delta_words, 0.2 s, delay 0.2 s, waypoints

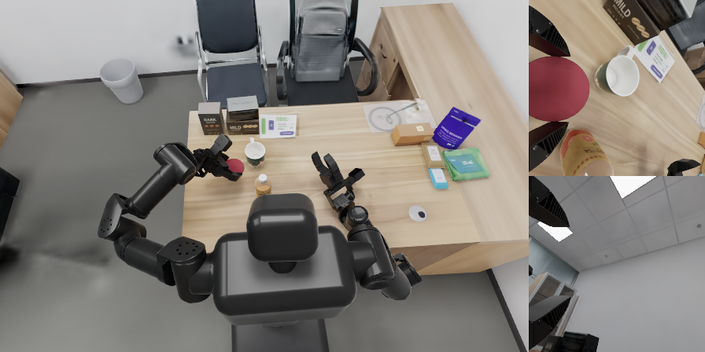R 186 950 632, -46 -66 59, -30 74 60, 94. L -140 1059 628, 50 79 36, 59 -1 -81, 91. Camera 1175, -2 87 48, 100 2 0

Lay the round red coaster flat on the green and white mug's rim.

R right 0 tipaway 0 open 1 L right 40 up 1 away 62 tipaway 0 close 13
